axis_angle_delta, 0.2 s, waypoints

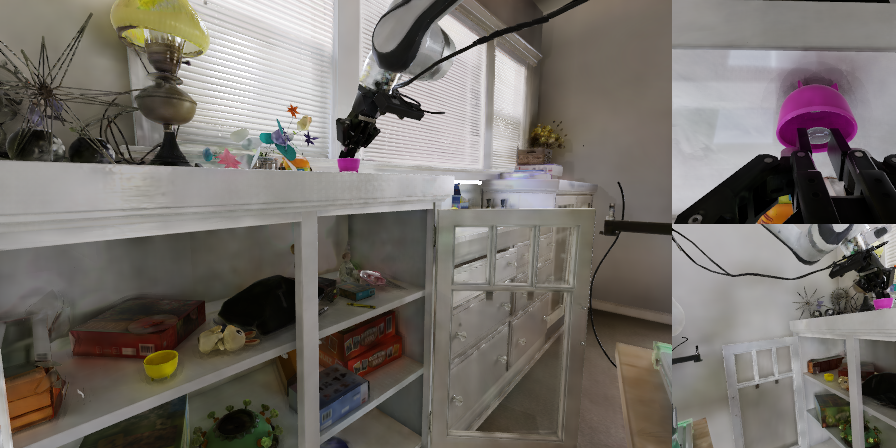R 681 -113 43, 53 -9 -84, 16 99 0, 20. Camera 193 559 -35, 61 -78 -11, -79 -61 -1

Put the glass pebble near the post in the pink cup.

position: 0.0 0.0 0.0; rotation: -0.57 0.74 -0.37 0.1; gripper: 3.5
